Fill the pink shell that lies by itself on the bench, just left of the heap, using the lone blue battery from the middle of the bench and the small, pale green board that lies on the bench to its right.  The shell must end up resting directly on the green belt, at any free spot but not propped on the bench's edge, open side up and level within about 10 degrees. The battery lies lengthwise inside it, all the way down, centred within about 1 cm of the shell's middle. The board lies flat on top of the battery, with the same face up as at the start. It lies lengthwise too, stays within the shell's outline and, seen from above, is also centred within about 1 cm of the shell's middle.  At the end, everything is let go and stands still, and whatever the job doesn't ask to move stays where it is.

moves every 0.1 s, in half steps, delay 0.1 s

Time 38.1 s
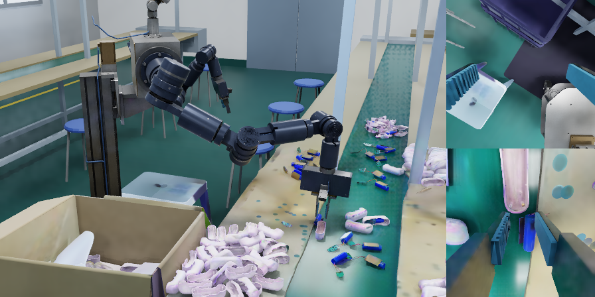C521 R582710638496600504405495529025e517637625 L501683877526596508523501403092e440663881 E500539

R498502516499500498500
R499502514e494516509
R499504512499502498500e495516511
R499504514
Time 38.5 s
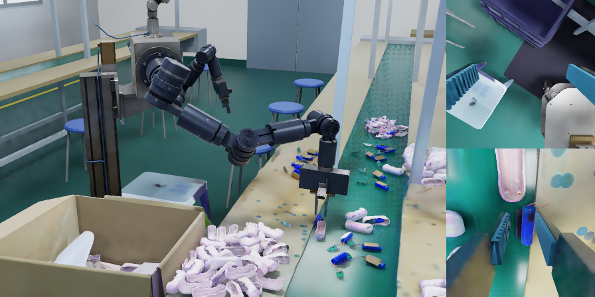C521 R582711641498600503405497531025e517639626 L501683877526596508523501403092e440663881 E500539

R500502510
R500500508
R500500508499502498500
R500502508
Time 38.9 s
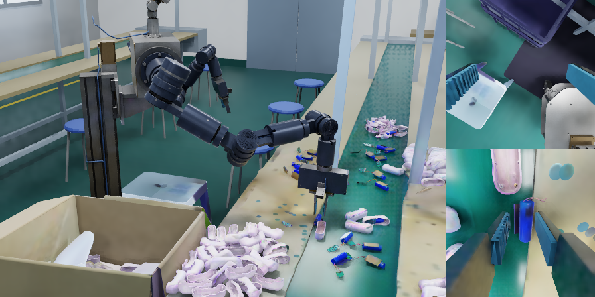C521 R582711644499600502405498531025e516641627 L501683877526596508523501403092e440663881 E500539

R498504508
R498502508
R499500506
R501500504
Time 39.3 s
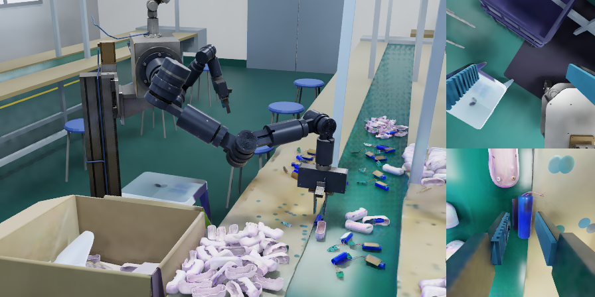C521 R582711645499600502405499532025e516641628 L501683877526596508523501403092e440663881 E500539

R501502504
R499502504499500498500
R499500504
R499502504
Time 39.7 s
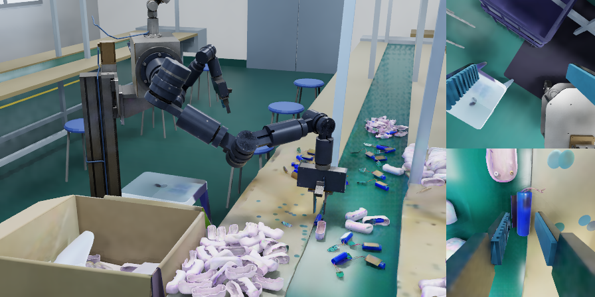C521 R582711646500600501405500532025e516642628 L501683877526596508523501403092e440663881 E500539

R499502506
R499500506
R501500504
R501502504500502500500
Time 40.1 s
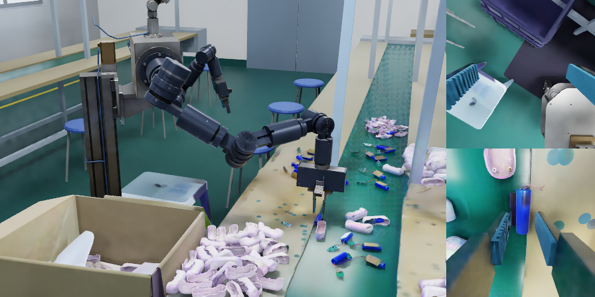C521 R582711647500600501405500532025e516642628 L501683877526596508523501403092e440663881 E500539

R499500504
R499500504
Re496508507
Re497508505
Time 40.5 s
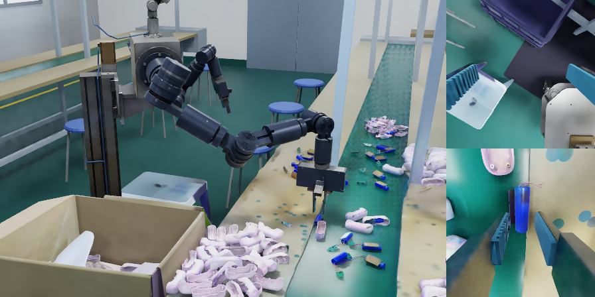C521 R582711648500600501405500533025e516642629 L501683877526596508523501403092e440663881 E500539

hold
hold
hold
R498516500e494508501
R497546497500502498500e489516504
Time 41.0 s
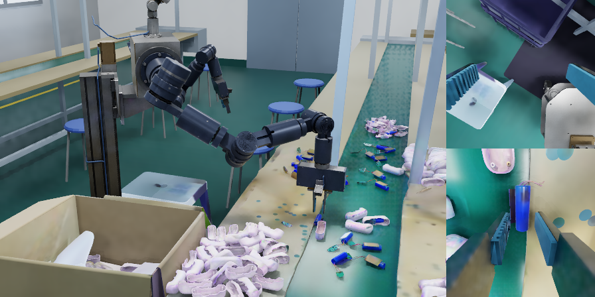C521 R582712648500600501406500533025e515643630 L501683877526596508523501403092e440663881 E500539

R497552497e489518504
R496524499e497506503
R500504500
hold
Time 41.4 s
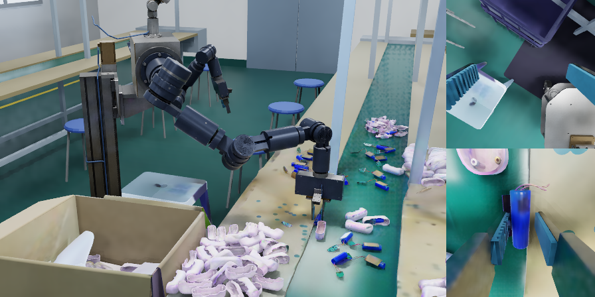C521 R581719648501600501406501534025e514646630 L501683877526596508523501403092e440663881 E500539

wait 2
R500502500500502500495
R502502500500502500495
R502500500500500500490
R502500500500500500495
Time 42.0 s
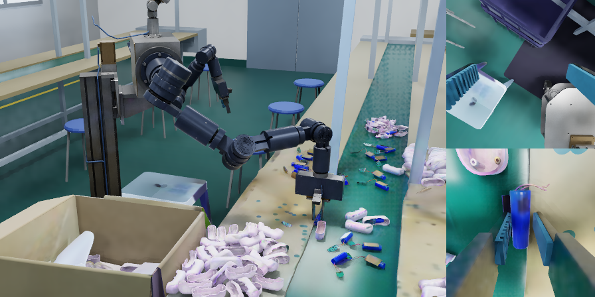C521 R581719648501600501406500534020e514646630 L501683877526596508523501403092e440663881 E500539

R506500499500500500492
R509500498500500500495
R507500497500500500492
R506500499500500500495
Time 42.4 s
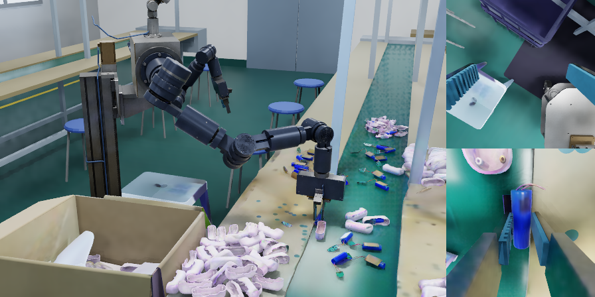C521 R582719647501600501406500534018e515645631 L501683876526596508523501403092e440663881 E500539

R504500499500500500495
R504500499500500500495
R505502497500500500505
R505502497
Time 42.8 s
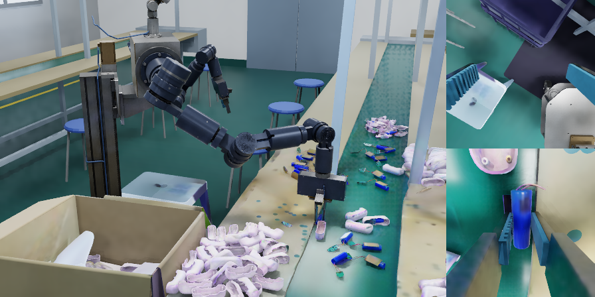C521 R583719647500600501406500534018e515644631 L501683876526596508523501403092e440663881 E500539

R504500499
R506500499
R506500499
hold
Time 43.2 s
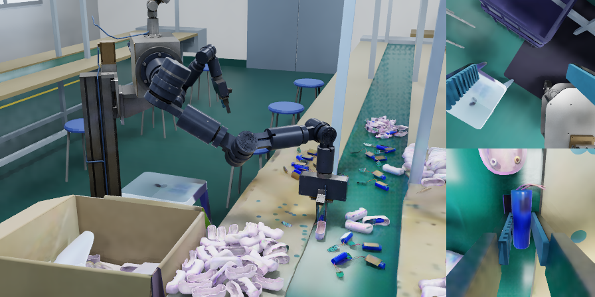C521 R584719647501600501406500534018e516643632 L501683876526596508523501403092e440663881 E500539

R504500499500500500514
R504502499500500500510
R502500499
R502500499
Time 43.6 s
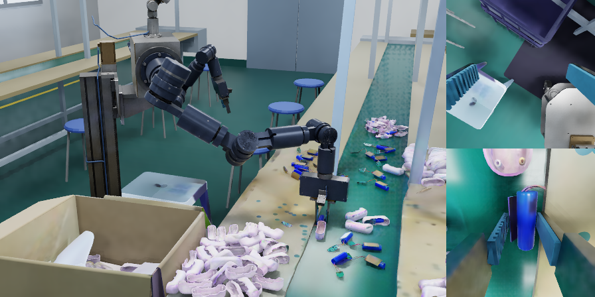C521 R585719646500600501406500534028e516643632 L501683876526596508523501403092e440663881 E500539

hold
hold
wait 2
R502504500
R502508500
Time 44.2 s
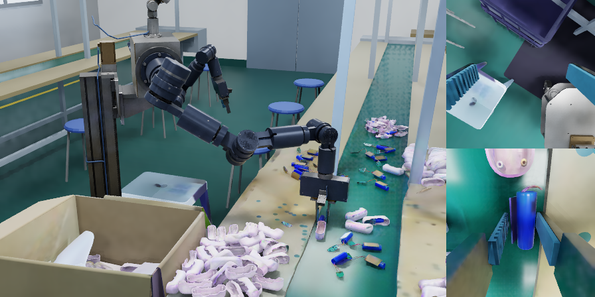C521 R585720646500600501406500534028e517643633 L501683876526596508523501403092e440663881 E500539

R501510502
R501510502
R502506500
R504502499
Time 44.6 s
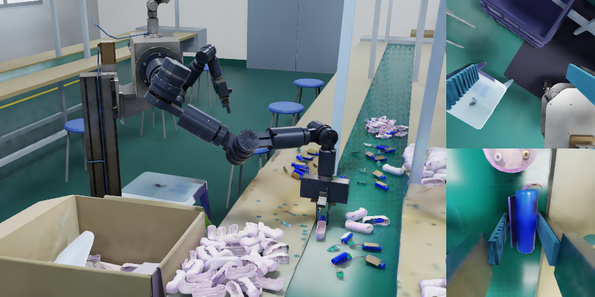C521 R585721646500600501406500534028e517643634 L501683876526596508523501403092e440663881 E500539

R509496496
R511490496
R513488497
R514488495
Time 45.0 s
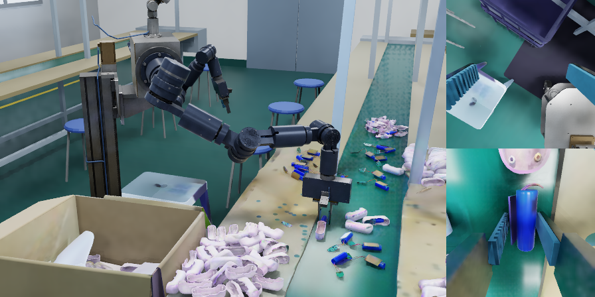C521 R587720646500600501406500534028e518641635 L501683876526596508523501403092e440663881 E500539

R511490496
R509492498
R504496499
hold
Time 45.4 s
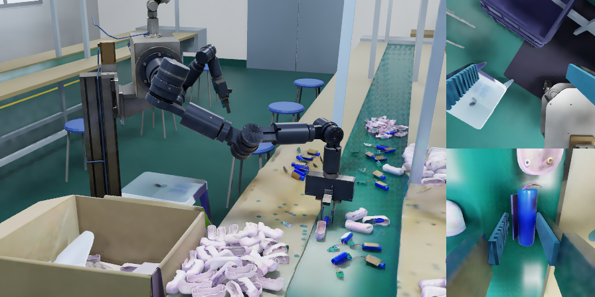C521 R589718645500600501406500534028e520638636 L501683876526596508523501403092e440663881 E500539

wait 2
R498502501
R496502501
R496502501
R496502501
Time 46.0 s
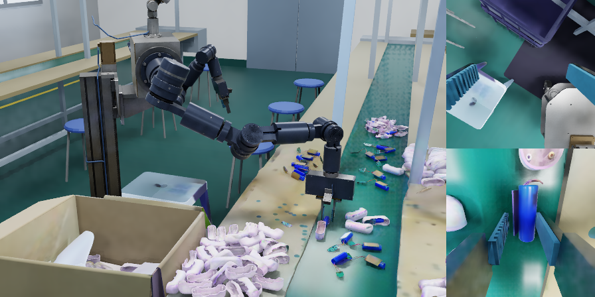C521 R589718646501600501406500533028e520639636 L501683876526596508523501403092e440663881 E500539

R496502501
R496502501
R496502501
R494502501
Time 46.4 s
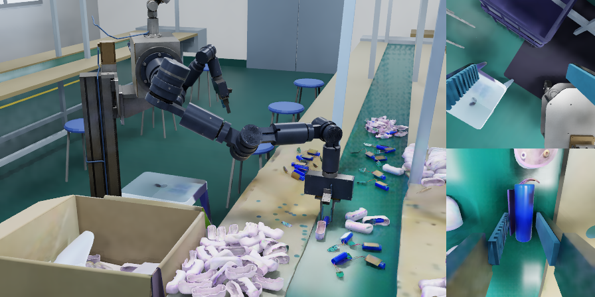C521 R589718646501600501406500533028e520639636 L501683876526596508523501403092e440663881 E500539

R494502501
R496502501
R496502501
R496502501
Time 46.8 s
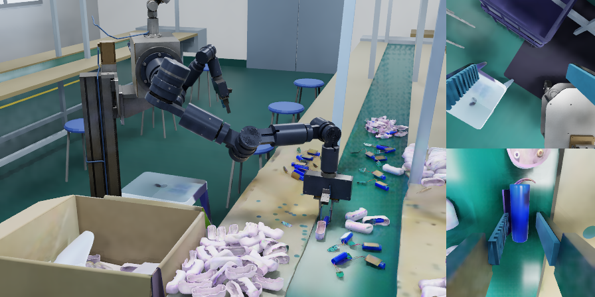C521 R588718646501600501406500533028e519640635 L501683876526596508523501403092e440663881 E500539

hold
hold
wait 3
R498504501
R500506500
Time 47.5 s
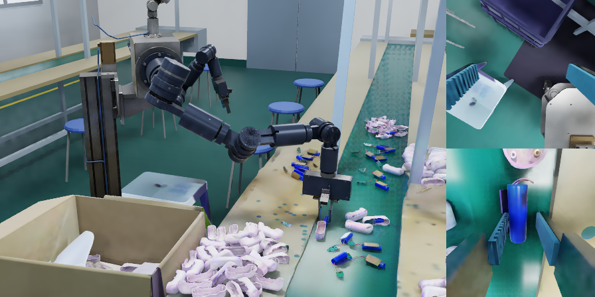C521 R587719647501600501406500533028e518641634 L501683876526596508523501403092e440663881 E500539

R502506499
R502504500
R502504500
R502504499
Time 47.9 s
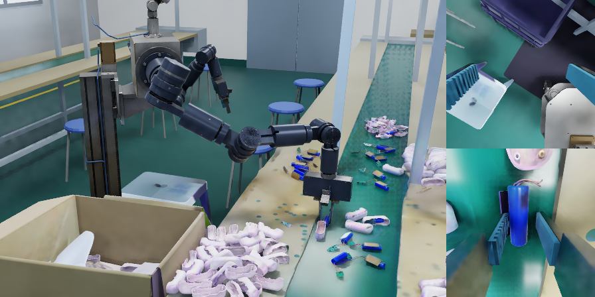C521 R588719646501600501406501534028e518641635 L501683876526596508523501403092e440663881 E500539

R502504499
R502502499
R504502499
R504502499
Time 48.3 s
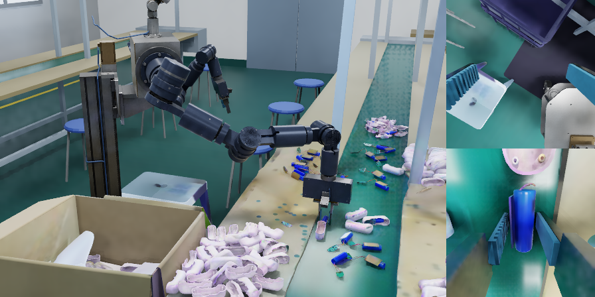C521 R587721645500600501406500534028e519641635 L501683876526596508523501403092e440663881 E500539

R504500499
R504500499
R506500499
R504500501
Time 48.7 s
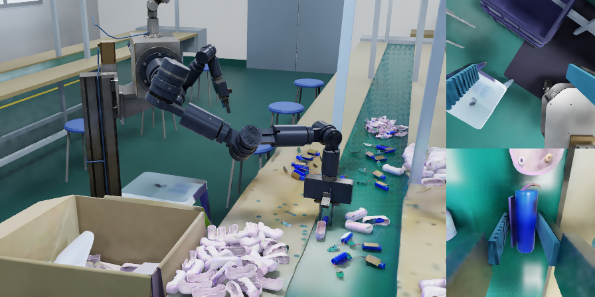C521 R588721645500600501406500534028e519640636 L501683876526596508523501403092e440663881 E500539

R504500501
R504500499
R504498499
hold
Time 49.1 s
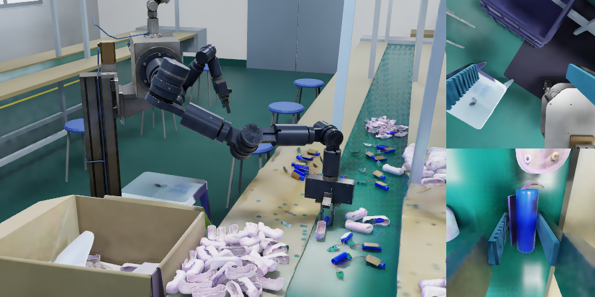C521 R589721645500600501406500534028e520639637 L501683876526596508523501403092e440663881 E500539

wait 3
R500498500
R498498501
R496498501
R496498501498498500500
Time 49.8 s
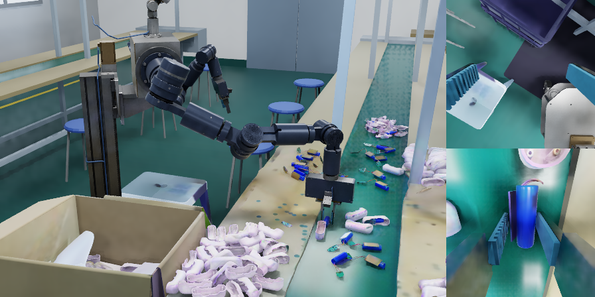C521 R589720646501600501406500533028e520639637 L501683876526596508523501403092e440663881 E500539

R496498499498498500495
R498500500500500502495
R500500500500500502490
R498500500500500500490
